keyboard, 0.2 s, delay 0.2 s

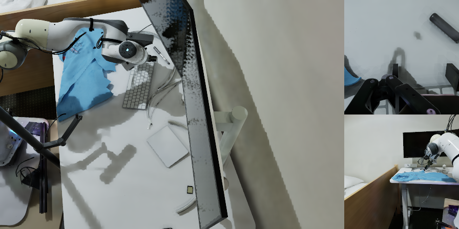R -140 1146 927, 14 83 54, 98 -4 -19, 70. Camera 1156, -1 89 46, 100 1 0

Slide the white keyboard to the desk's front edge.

> a1 s11 k2
